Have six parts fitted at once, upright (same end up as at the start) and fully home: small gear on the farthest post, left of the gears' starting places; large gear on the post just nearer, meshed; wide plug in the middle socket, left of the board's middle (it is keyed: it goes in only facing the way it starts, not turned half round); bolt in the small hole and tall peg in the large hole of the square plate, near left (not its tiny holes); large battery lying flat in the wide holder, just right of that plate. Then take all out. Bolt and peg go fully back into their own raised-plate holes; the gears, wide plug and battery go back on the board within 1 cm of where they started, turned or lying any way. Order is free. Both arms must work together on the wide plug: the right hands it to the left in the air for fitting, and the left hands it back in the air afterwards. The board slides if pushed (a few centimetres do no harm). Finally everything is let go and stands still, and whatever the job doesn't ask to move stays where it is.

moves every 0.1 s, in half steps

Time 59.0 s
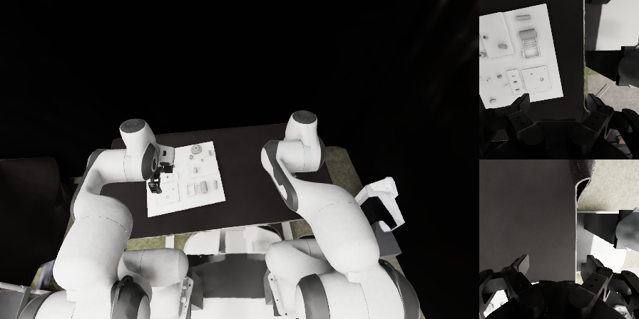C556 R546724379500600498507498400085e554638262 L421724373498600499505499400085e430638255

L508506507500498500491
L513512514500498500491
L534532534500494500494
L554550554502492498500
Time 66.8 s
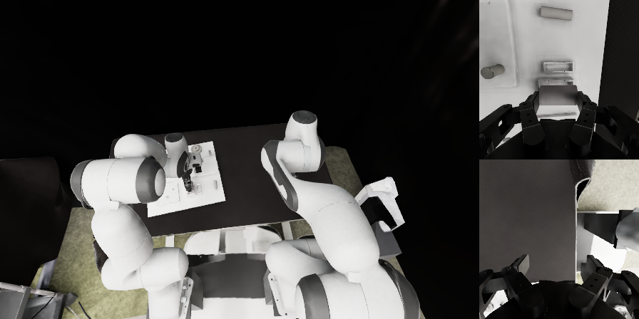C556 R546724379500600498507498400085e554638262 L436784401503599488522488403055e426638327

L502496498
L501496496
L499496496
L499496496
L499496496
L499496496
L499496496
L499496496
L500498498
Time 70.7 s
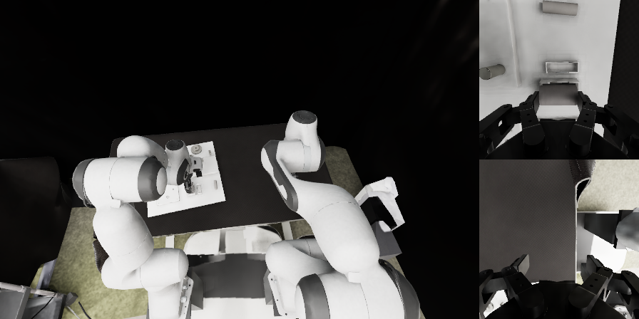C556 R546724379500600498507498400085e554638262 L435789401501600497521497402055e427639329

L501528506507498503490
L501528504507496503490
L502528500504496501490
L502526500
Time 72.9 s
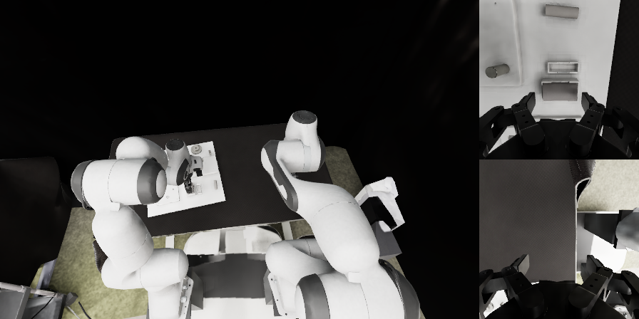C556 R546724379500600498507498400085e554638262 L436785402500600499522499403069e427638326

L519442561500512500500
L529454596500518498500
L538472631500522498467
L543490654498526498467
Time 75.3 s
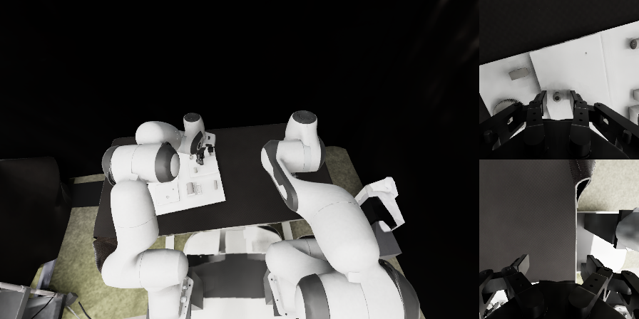C556 R546724379500600498507498400085e554638262 L448791443500600500497500400036e429657352

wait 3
L500496498
L501496496
L501498496
L501498496
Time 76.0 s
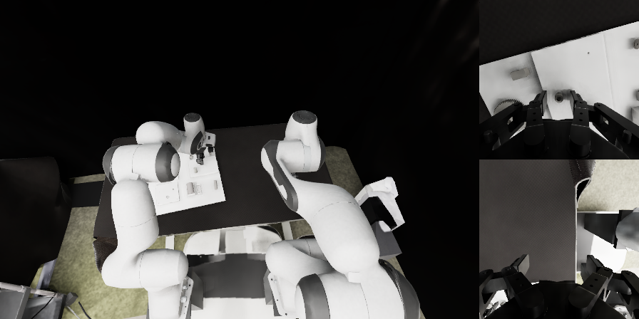C556 R546724379500600498507498400085e554638262 L447791443500600500497500400036e429657352

L499498496
L499498496
L499498496
L499498496
L499498496
L499498496
L499498496
L499498496
L499498496
L499498496
L500496498
L500494498
L500494500
L500494498
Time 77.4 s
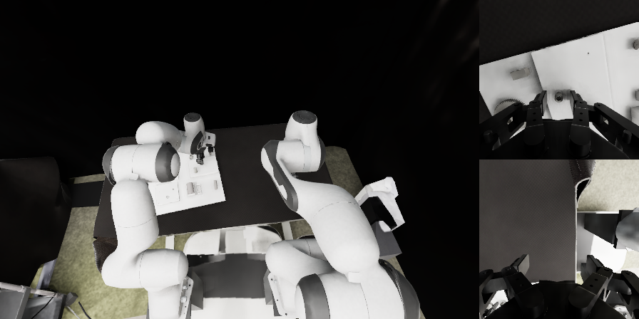C556 R546724379500600498507498400085e554638262 L448791443500600500497500400036e429657352

L500496498
hold
hold
hold
L502500498500500498464
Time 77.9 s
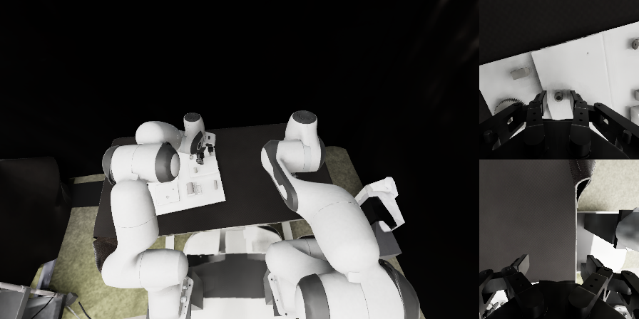C556 R546724379500600498507498400085e554638262 L447791443500600500497500400034e429657352

L502498500500500498464
L502498500500500498468
L500500500500500498477
L502500500500500498486
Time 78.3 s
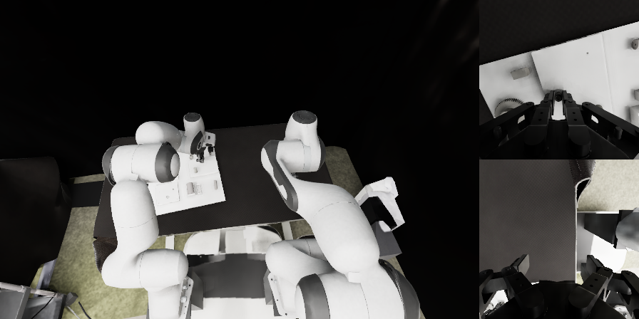C556 R546724379500600498507498400085e554638262 L447790443500600500497500400012e429657352

L502500500500500498488
L502494500500500498488
L502486500500500498488
L502472500
L502462500
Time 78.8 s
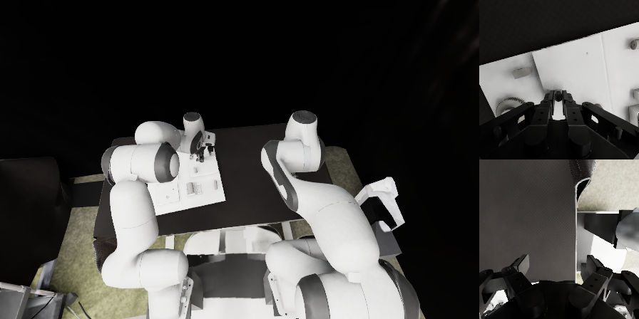C556 R546724379500600498507498400085e554638262 L447789443500600500497500400012e429656351

L502452498
L502448498
L494442491
L488436480496502499490
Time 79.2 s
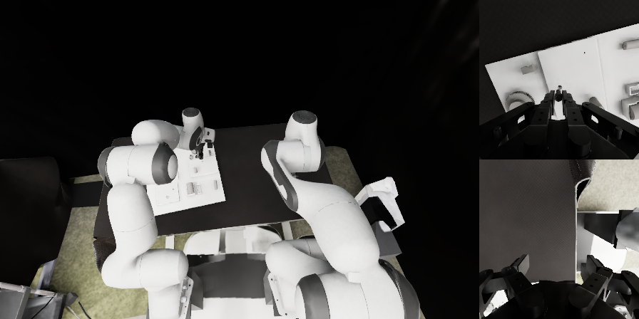C556 R546724379500600498507498400085e554638262 L447782444500600501498501400012e428652347

L462442447489502498490
L442448420485502497490
L418464391483502495490
L403476371480502494490
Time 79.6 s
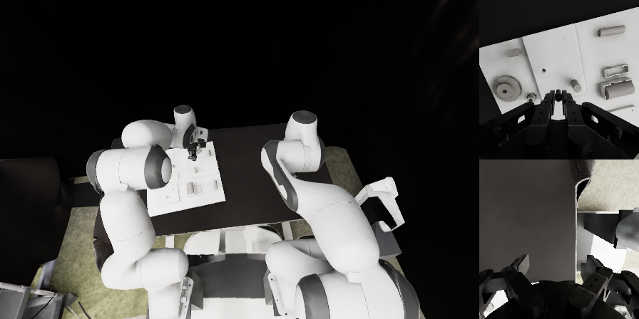C556 R546724379500600498507498400085e554638262 L438775434499600494499494400012e426646340

L395486361478504494490
L396490356478504494490
L404498365480504494490
L412504373482504494490
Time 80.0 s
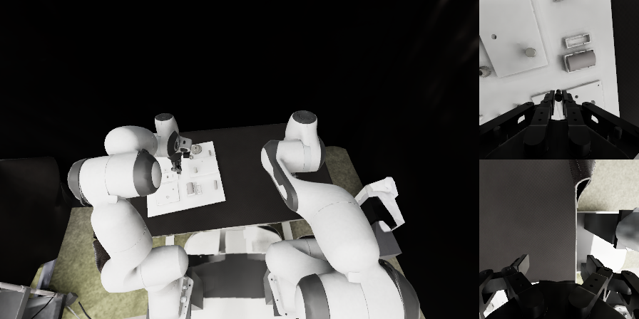C556 R546724379500600498507498400085e554638262 L422775414501599483499483401012e422640331

L434524401485504495490
L452544426489504494490
L477554460493504495490
L491558486497504497490
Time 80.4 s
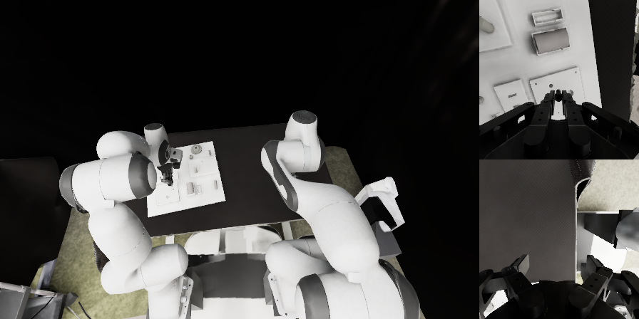C556 R546724379500600498507498400085e554638262 L414780401502597476499476403012e420639328

L499552504
L499546515
L497540517
L496534519
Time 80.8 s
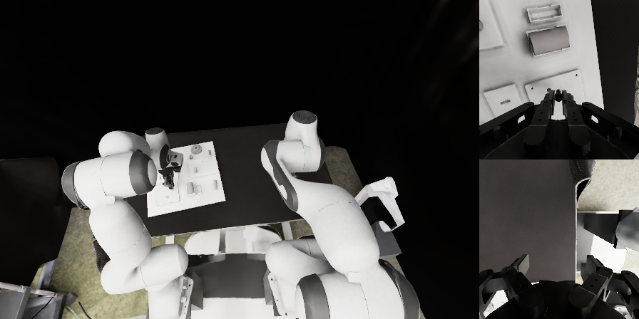C556 R546724379500600498507498400085e554638262 L414785400503597475499475403012e419641331

L496524519
L494518520
L494514520
L494512520
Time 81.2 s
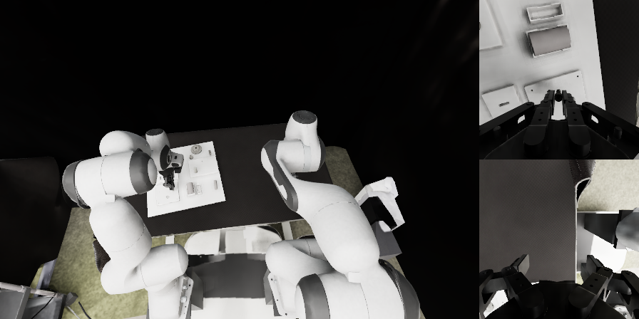C556 R546724379500600498507498400085e554638262 L414786400503597475499475403012e419641332

L494512520
L495512517
L497510515
L498506511
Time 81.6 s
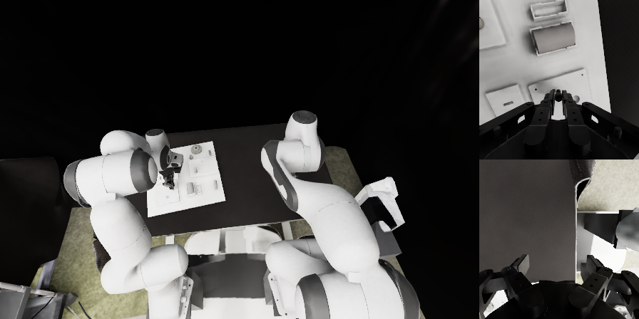C556 R546724379500600498507498400085e554638262 L414787401503597476497477403012e419642333

L499502506
hold
hold
hold
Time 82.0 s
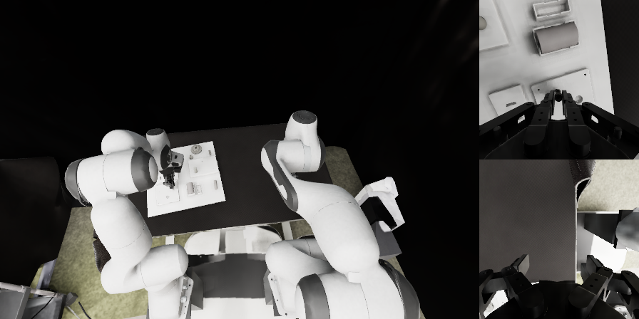C556 R546724379500600498507498400085e554638262 L413788402502597476497477403012e419643334

L500498498
L499498496
L500498498
L500498498
L500498498
L500498498
L500498498
L500498498
L500498498
L500498498
L500498498
L500498498
L500498498
L499502496
L499504496
L499508496
L499514496
L501518496
L502522498
L502520500
L501518504
L500516508
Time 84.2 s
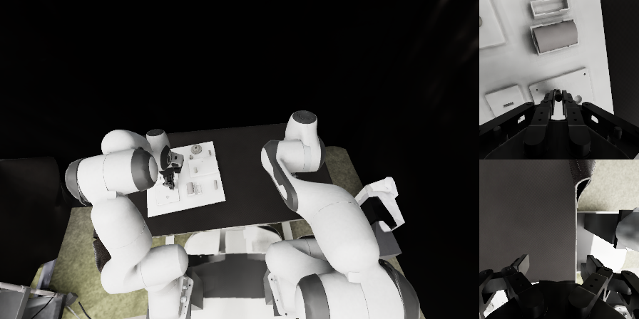C556 R546724379500600498507498400085e554638262 L413789402502597476497476403012e419643335

L500516508
L500516510
L499516513
L499516515
L499516516
L499516516
L499516516
L499518516
